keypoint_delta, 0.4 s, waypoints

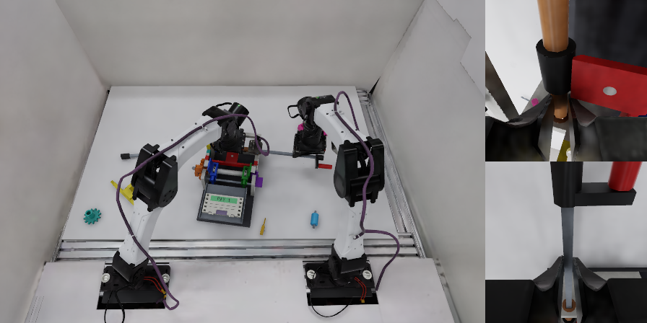R 190 860 563, 6 100 0, -13 0 -99, 9. L -73 863 597, 8 95 29, -12 30 -95, 16. Camera 946, 0 85 53, 100 0 0

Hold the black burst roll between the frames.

R489500502497500489499499506 L500500500502495516498505484
